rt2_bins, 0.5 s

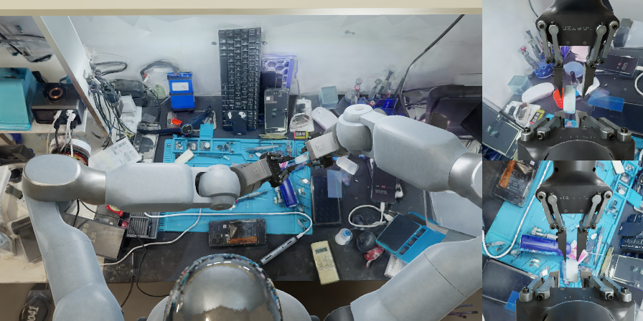R 471 -203 163, 17 24 -96, 89 37 25, 30. L 469 -175 145, 45 -67 -59, -89 -38 -24, 18. Camera 14 -15 1269, 38 -1 -93, -1 -100 1

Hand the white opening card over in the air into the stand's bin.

0 129 128 127 129 126 127 236 127 128 128 128 128 128 247
